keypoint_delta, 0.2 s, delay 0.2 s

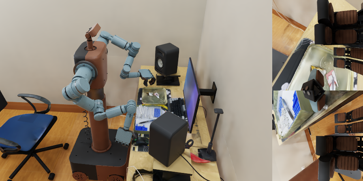R -36 1284 1264, 34 38 86, 62 -78 10, 40, tips -74 -73 108, -79 -122 116, -57 -136 114, -14 -82 62, 5 -92 53. L 110 1183 1828, -17 98 9, 69 6 72, 40, tips -73 77 106, -77 126 112, -53 137 111, -12 82 60, 8 92 54. Camera 1272, 0 56 83, 100 0 0

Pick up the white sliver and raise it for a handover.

R499503499498503499504496500t501500500r500500500l500500500 L498503500502501503496499497t500501500i500499500m500499500r500500500l500500500
